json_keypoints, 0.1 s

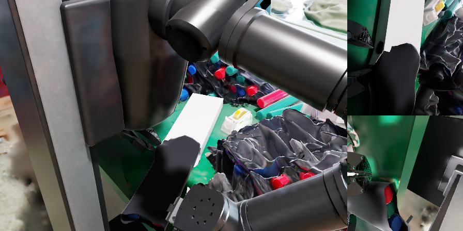R -9 -177 26, 35 53 -77, -41 83 38, 0. L 141 74 20, 46 -67 -58, -82 -57 1, 39. Camera -402 -561 716, 57 59 -57, 72 -70 0
{"right": {"points": [-50.8, -240.5, 118.4, -4.9, -185.1, 21.9, -13.1, -168.6, 29.5]}, "left": {"points": [85.7, 155.0, 88.8, 116.8, 57.3, 19.7, 165.5, 91.1, 19.3]}}

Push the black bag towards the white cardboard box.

{"right": {"points": [-51.0, -240.5, 118.6, -4.9, -185.2, 22.0, -13.1, -168.6, 29.7]}, "left": {"points": [89.9, 152.1, 88.7, 120.9, 54.2, 19.7, 169.8, 88.1, 19.3]}}
